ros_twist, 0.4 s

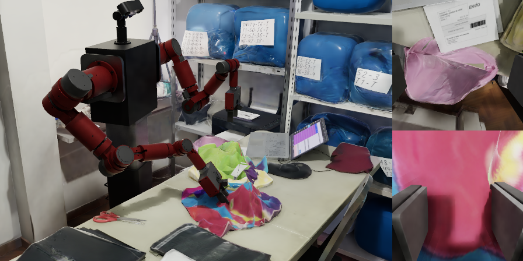R 504 -122 36, 57 12 -81, 21 -98 0, 41. L 377 434 202, 0 1 -100, 1 -100 -1, 78. Camera 941 -1677 920, -32 88 -34, 94 34 0

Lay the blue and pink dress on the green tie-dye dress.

right_twist: {linear: {x: 0.001, y: 0.001, z: 0.000}, angular: {x: 0.00, y: 0.00, z: 0.00}}
right_gripper: {position: 0.000}
left_twist: {linear: {x: 0.000, y: 0.000, z: 0.000}, angular: {x: 0.00, y: 0.00, z: 0.00}}
left_gripper: {position: 0.077}
